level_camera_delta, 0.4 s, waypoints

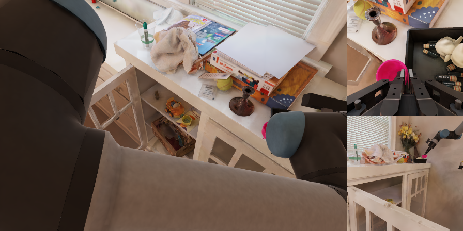R 318 500 316, -1 84 54, 97 13 -18, 6. Camera 993, 0 80 60, 100 0 0

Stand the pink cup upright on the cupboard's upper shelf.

R342579553500508499495
